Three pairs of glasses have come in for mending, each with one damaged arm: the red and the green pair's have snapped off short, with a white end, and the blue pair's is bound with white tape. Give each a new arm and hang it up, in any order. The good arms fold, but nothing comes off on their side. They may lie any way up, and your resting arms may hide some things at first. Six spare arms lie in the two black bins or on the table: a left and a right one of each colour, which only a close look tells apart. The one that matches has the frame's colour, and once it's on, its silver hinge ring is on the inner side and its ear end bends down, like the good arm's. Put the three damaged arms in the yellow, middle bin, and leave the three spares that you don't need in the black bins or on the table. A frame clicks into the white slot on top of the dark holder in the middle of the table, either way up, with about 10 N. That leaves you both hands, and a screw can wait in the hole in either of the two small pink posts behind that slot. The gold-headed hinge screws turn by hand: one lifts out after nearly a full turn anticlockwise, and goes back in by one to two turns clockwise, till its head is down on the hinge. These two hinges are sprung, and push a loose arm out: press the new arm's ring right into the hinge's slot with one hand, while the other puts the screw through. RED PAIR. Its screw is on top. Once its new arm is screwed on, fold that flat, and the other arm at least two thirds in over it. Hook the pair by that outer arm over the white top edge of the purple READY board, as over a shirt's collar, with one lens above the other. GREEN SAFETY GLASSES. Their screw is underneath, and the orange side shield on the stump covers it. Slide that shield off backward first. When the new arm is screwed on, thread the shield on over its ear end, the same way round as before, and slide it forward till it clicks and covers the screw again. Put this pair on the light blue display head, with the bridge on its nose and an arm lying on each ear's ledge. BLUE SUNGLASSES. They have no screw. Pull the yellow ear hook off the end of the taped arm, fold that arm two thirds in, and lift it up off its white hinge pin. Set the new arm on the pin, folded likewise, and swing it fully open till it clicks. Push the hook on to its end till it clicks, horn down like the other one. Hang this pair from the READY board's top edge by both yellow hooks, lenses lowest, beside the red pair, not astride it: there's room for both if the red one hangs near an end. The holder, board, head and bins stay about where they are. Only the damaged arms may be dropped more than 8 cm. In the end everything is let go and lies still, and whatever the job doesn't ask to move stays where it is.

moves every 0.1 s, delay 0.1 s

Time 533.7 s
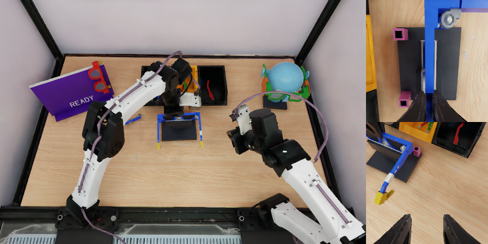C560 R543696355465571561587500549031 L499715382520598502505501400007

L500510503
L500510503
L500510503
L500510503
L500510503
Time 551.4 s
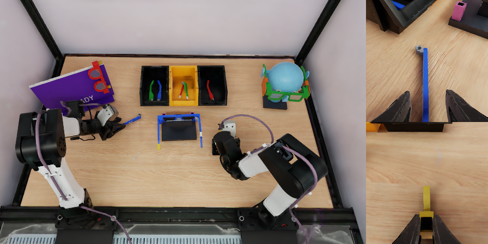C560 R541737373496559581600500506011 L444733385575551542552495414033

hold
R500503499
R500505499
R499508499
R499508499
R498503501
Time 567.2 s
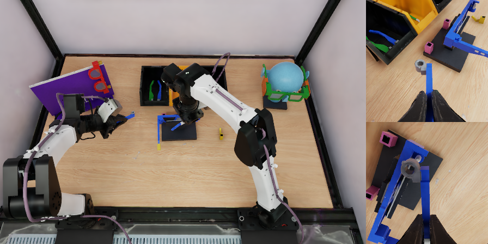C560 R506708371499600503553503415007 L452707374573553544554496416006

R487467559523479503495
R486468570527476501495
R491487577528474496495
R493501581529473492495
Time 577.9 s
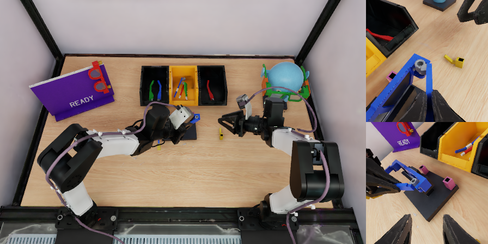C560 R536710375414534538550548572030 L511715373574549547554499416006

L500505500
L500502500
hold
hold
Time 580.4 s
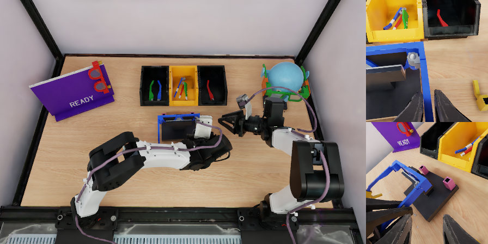C560 R536710375414534538550547572030 L520719372502551586600501497011

L494490503502486499500
L493490501502492500500
L493490501502495502500
L494490501502497503500
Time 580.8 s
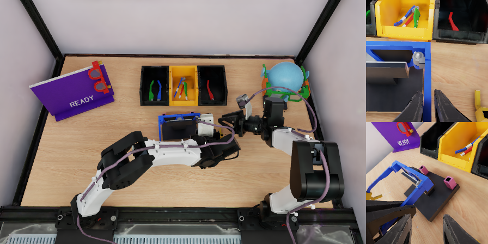C560 R536710375414534538550547572030 L520719373493551586599498510011

L495490501502498504500
L496491501502498504500
L496493501502499504500
L497496501501499503500
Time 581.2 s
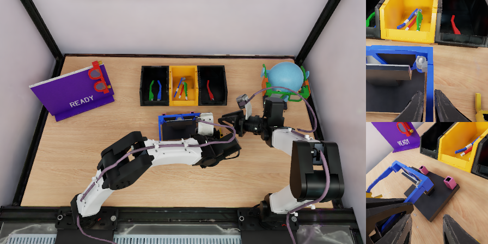C560 R536710375414534538550547572030 L520717373491550586599498512011

L497500500
L498501500
hold
hold
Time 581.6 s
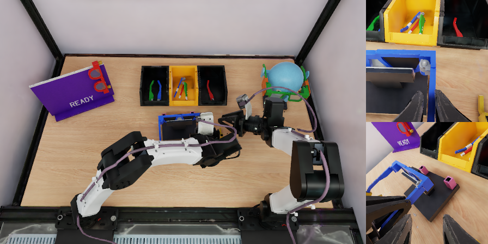C560 R536710375414534538550547572030 L519716373489549587599501512011

hold
L500501500500500500518
L500501500500500500518
L500501500500500500513
hold
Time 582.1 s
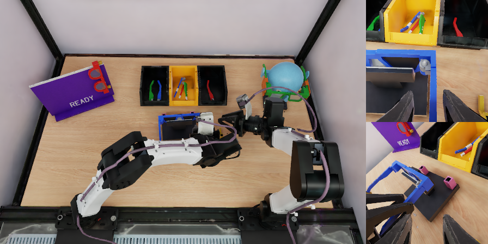C560 R536710375414534538550547572030 L519716373489549587599501512029

L500491499
L500482497
L501473496
L502465495
L501469496
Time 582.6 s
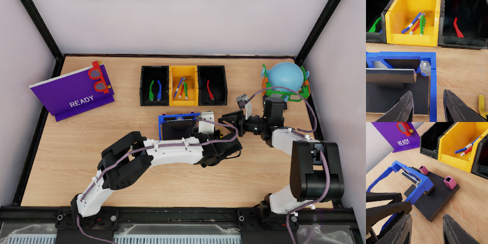C560 R536710375414534538550547572030 L519714372488549586599503512029

L498475497
L486475500496516501500
L475471504492531504500
R503512490500515490506 L467466506487546507500
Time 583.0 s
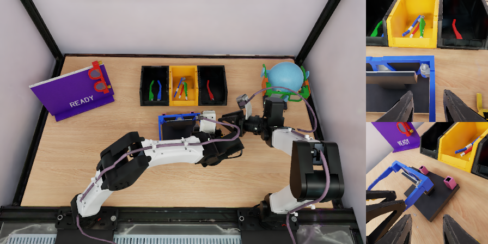C560 R536710375414534538550547572030 L517712371490551585599508507029

R506525481500531480506 L473459512485554505500
R509537470500544471500 L481470515484562506500
R514539471502552466500 L483489509483569510500
R526542481503559464500 L482506503481574513500
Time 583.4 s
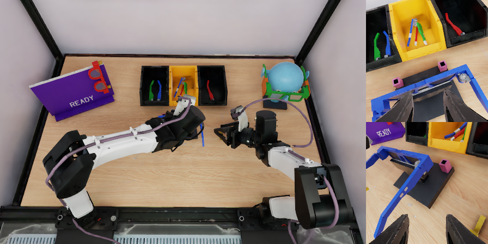C560 R533716366429547552570537561036 L501701377517564575594512469029

R536548484502565462500 L480513498481577513500
R539548494502558468500 L477513492480579512500
R541544502503550473500 L479504491480581509500
R542533505504539480500 L492508488483569504500
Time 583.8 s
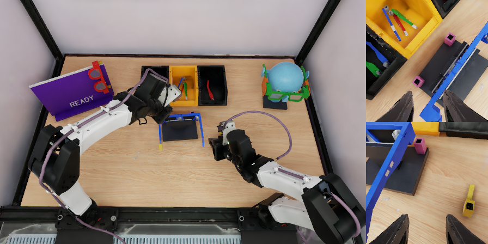C560 R532725361465561571593515533036 L488705385538582543560513421029

R538515508506528488500 L501517479485556501500
R527493509509518496500 L507515470488539498500
R516487507509511499500 L512504471492526495500
R513492504506507499500 L511492480496516492500
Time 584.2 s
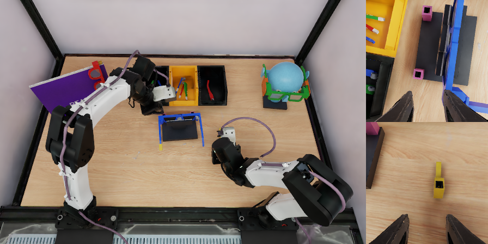C560 R539734362491565575599501511036 L483712385542590512520503402029

R512495502505506498500 L512486488498510490500
R510497501504504498500 L513487492499508490500
R508500499502503498500 L512487493499506490500
R506502498 L511488495499505491500
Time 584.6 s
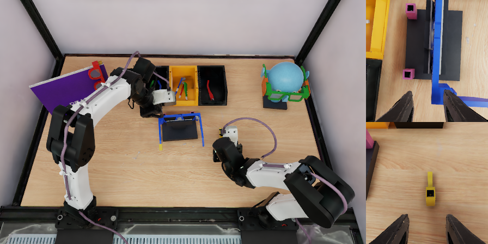C560 R541731363495561579600500506036 L484712382544590506512501401029

R503502498 L509489496499503493500
R500502498 L507490497499502494500
R500502498 L505493497499501496500
R500503499 L502496498
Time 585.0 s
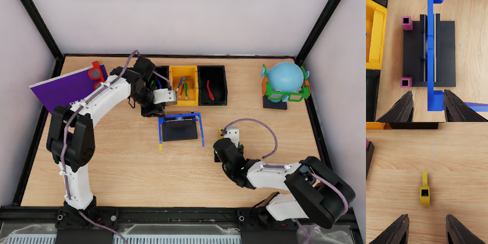C560 R542731363497560580600499504036 L486710381549587504508499400029

R499502499 L501497499
R499502499 L500498500
R499502499 L499498500
R499502499 L499498501
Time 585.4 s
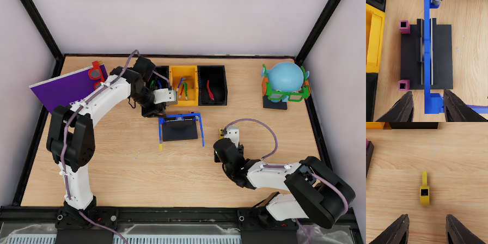C560 R542731363497560580600499504036 L487709381550586503508499400029

R499502499 L499498501
R499502499 L499498501
hold
R499502499
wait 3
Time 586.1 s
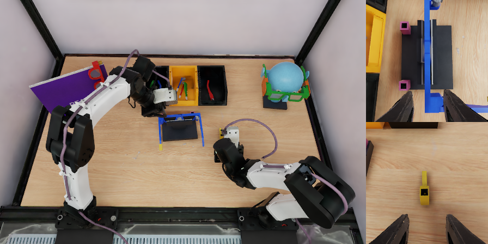C560 R542732363497561579600499504036 L487709381551586503508499400029

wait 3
R498504505
R498507509
R497509514500499501500
R495504519503499502500
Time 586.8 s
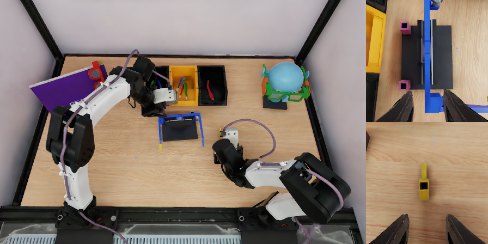C560 R542736362498565576600497505036 L487709381551586503508499400029

R494498523505499503500
R492495524506498504500
R491492525506498504500
R490490524507498504500
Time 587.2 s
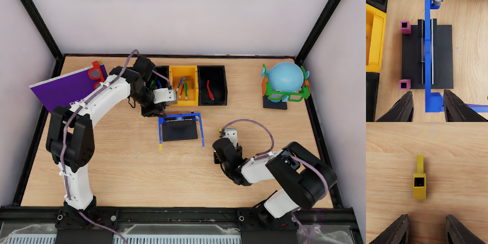C560 R543740365498565576600497505036 L487709381550586503508499400029

R491491521506499503500
R493493519505499502500
R495495518504499502500
R496496518504499501500
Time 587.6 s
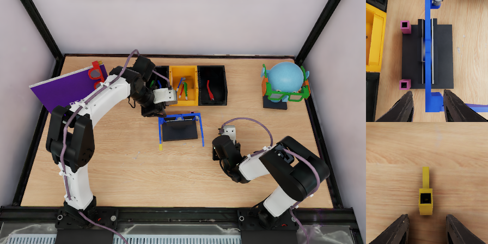C560 R541740368496563577600499506036 L487709381550586503508499400029

R497496514503499501500
R497496511
R498496508
R499496508
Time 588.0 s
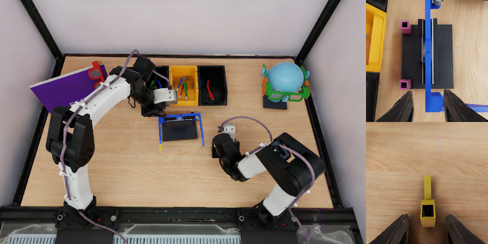C560 R541740370495562578600500505036 L487709381550586503508499400029

R499496507
R499496507
R499496506501499499465
R499496505501500500465
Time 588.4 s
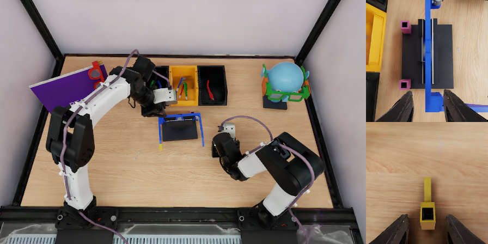C560 R541740371495562578600500506028 L487709381550586503508499400029

R499497504501500500480
R499498502501500500491
R500499501501500500491
R500499500500501500491
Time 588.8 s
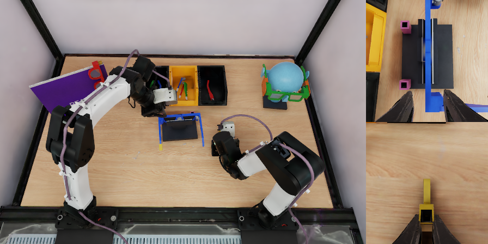C560 R540740372495562579600500507011 L487709381550586503508499400029

hold
hold
hold
hold
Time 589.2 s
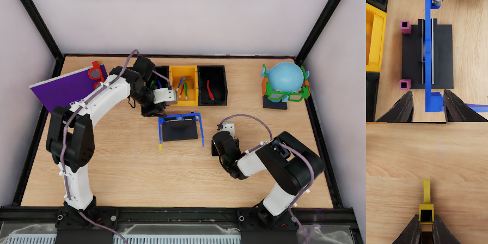C560 R540740372495562578600499507011 L487709381550586503508499400029

hold
hold
R501498501
R501498501
R501498501
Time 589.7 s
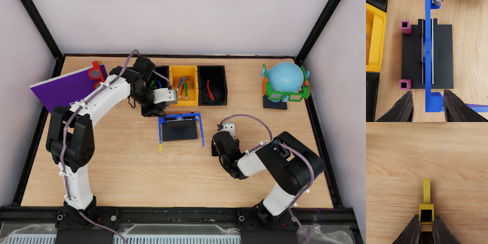C560 R541740372495562578600499506011 L487709381550586504508499400029

hold
hold
hold
R500487501
R500475501
